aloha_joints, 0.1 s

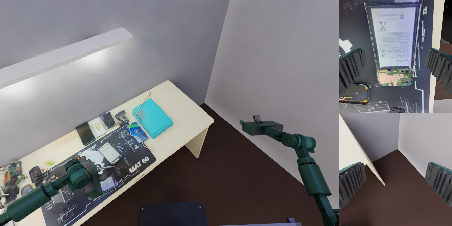R joints -103 79 115 -98 25 43 -13, 551 -453 160, 74 2 -67, 3 -100 1, 80. L joints 85 79 -55 -83 -13 81 17, 273 360 39, 0 0 -100, -90 -43 0, 80. Torso joints 99. Base. Camera 60 1 922, 60 -1 -80, -3 -100 -1
[1.478, 1.372, -0.967, -1.457, -0.230, 1.414, 0.293, 1.00, -1.798, 1.385, 2.002, -1.702, 0.435, 0.751, -0.224, 1.00, 0.099, 0.000, 0.000, 0.000]

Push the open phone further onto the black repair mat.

[1.474, 1.376, -0.966, -1.447, -0.230, 1.408, 0.294, 1.00, -1.798, 1.385, 2.002, -1.702, 0.435, 0.751, -0.224, 1.00, 0.099, 0.000, 0.000, 0.000]
